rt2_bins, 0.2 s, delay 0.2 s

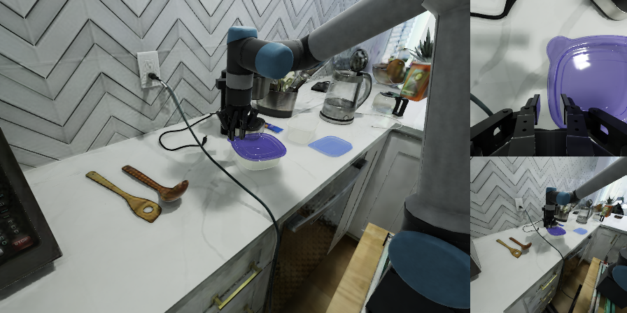R 575 36 110, 0 -1 -100, -39 -92 1, 26. Camera 86 547 477, 58 -61 -54, -70 -71 5

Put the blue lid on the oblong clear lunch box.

0 114 92 137 133 127 106 176
